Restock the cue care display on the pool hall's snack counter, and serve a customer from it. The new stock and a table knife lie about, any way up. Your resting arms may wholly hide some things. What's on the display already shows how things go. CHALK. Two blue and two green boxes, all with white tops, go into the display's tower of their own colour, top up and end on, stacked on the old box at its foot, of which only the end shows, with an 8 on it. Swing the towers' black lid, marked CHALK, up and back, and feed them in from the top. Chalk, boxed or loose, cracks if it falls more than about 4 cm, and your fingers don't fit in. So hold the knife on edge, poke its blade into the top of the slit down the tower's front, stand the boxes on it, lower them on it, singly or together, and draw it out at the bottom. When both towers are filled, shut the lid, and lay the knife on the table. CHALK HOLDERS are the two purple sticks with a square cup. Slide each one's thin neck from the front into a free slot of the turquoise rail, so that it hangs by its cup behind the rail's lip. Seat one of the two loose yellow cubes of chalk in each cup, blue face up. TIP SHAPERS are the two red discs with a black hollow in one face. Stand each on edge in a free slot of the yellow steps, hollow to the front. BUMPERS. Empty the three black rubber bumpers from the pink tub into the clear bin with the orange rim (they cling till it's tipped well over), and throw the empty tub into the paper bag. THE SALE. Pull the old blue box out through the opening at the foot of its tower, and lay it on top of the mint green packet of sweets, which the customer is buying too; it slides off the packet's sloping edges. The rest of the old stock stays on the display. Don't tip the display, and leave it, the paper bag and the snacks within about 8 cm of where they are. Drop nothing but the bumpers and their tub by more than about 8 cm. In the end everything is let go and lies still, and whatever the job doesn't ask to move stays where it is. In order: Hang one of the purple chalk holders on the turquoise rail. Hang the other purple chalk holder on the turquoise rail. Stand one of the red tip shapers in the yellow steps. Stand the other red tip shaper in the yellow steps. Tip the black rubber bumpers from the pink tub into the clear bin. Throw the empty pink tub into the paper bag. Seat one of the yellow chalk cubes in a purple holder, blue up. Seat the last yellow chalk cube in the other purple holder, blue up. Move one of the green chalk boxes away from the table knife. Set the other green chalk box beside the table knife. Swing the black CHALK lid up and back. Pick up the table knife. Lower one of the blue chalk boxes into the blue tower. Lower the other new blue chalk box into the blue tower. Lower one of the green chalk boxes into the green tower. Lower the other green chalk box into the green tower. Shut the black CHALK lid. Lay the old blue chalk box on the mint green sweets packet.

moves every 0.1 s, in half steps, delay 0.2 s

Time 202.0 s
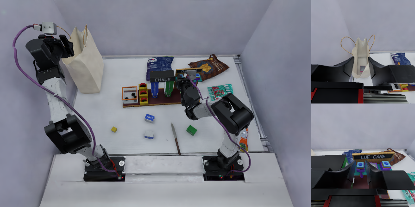C561 R540692408497486599600503503032 L400642410498509600600501502047

R500500473496500496500 L544590432456496505500
R499504474496500496500 L542590433457498506500
R498510480495500494500 L544592432456500507500
R498512483495500494500 L545594430454502509500
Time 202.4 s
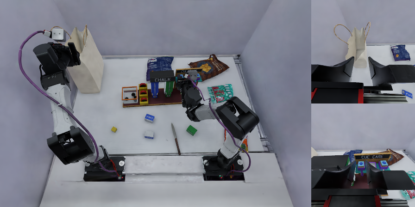C561 R540688404497486599600504504032 L407648401496523597600504503047

R499516487495500494500 L542594433456504507500
R499520490493502493500 L544596432456506507500
R499522493493502493500 L544600429453508507500
R498522494493500493500 L542596433456508507500
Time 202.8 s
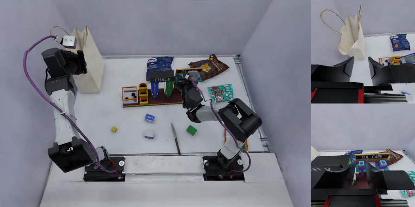C561 R540687403497485599600504504032 L415655392497537593600508500047

R499520496495500494500 L542596433454510509500
R499518496495500494500 L541600429454512509500
R499516496496500496500 L536594436456512507500
R499514496 L535596431454512509500
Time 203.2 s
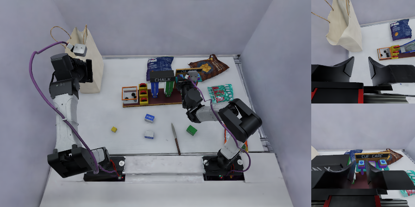C561 R540688402497486599600503504032 L422663384499551586599512494047

R500510497 L535598431453512510500
R500506500 L531592435456512507500
L530596431454512509500
L527598431454512509500
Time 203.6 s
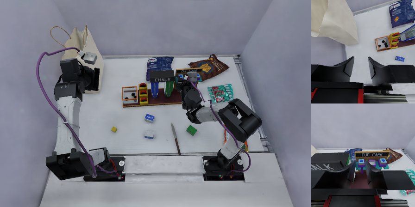C561 R540689402497488599600502504032 L428672376503564576598513485047

L525588438457510509500
L524592433454512509500
L522592432453512510500
L518588439457510509500
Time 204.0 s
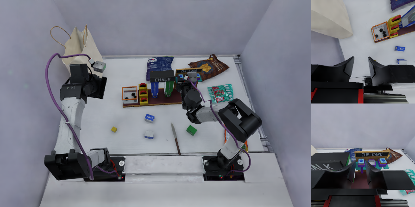C561 R540689402497488599600502504032 L432681370505575566597513478047

L518596436453510510500
L517600434448510511500
L512590444454508511500
L512596438450510513500
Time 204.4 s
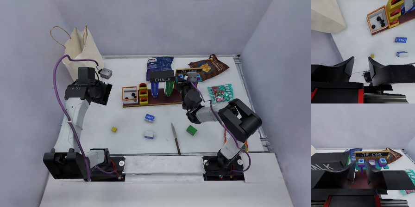C561 R540689402497488599600502504032 L436689363505584554595513471047

L511598434448510514500
L509584441455508510500
L508590437450508513500
L508592434448508514500
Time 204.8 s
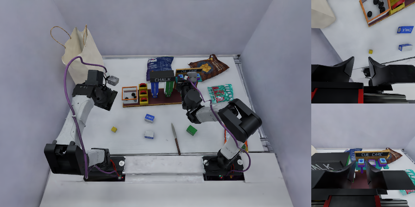C561 R540690402497488599600502504032 L439700358504592538592511463047

L506578444455506513500
L508586437450506513500
L504582438453504513500
L503572441457504512500
